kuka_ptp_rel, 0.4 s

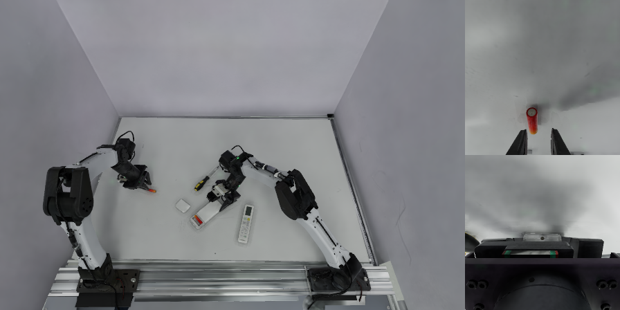R joints 43 151 124 -61 -49 -90, 282 34 15, -50 56 -66, -73 -68 -3, 54. L joints -2 116 79 -54 19 -78, 356 331 33, -5 -32 -95, 97 -23 3, 23. Camera -116 -25 964, 56 -1 -83, -1 -100 0

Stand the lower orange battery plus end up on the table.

R: PTP_REL {A1 0.02, A2 -0.04, A3 -0.07, A4 0.06, A5 0.00, A6 0.03}
R: GRIP(12.8)
L: PTP_REL {A1 -0.02, A2 -0.03, A3 -0.12, A4 0.05, A5 0.00, A6 0.00}
L: GRIP(22.1)
